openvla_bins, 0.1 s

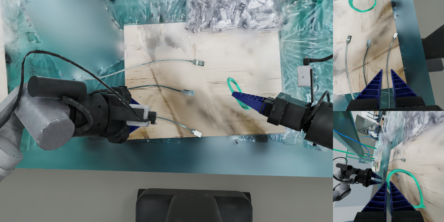R 158 -38 753, -86 -40 31, 41 -18 89, 9. L -53 12 804, 63 4 77, -6 100 0, 24. Camera 856, -8 -3 -100

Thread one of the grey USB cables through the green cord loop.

132 123 130 125 122 132 0 135 131 135 127 126 137 55
